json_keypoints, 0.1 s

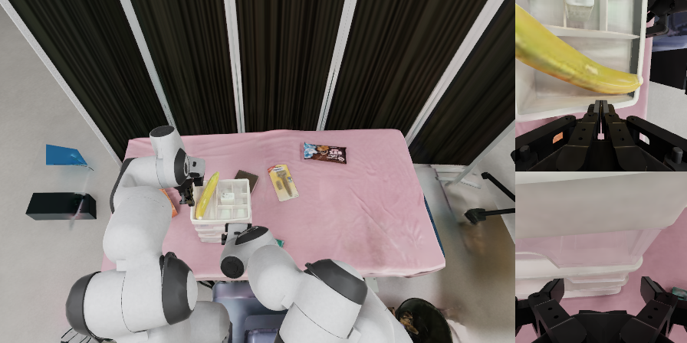R 340 108 91, 61 -3 -79, -3 -100 1, 85. L 407 285 245, -19 -6 -98, -98 -1 19, 2. Camera -99 26 1244, 53 1 -85, -1 -100 -2
{"right": {"points": [266.8, 111.4, 186.6, 341.4, 160.5, 90.8, 337.8, 55.6, 91.7]}, "left": {"points": [430.2, 292.4, 362.9, 396.4, 284.6, 247.5, 417.6, 284.8, 243.3]}}

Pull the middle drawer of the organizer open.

{"right": {"points": [264.1, 112.5, 187.1, 338.2, 162.1, 91.2, 335.2, 57.1, 92.0]}, "left": {"points": [429.3, 292.0, 355.5, 394.3, 283.6, 240.6, 414.3, 283.7, 236.3]}}
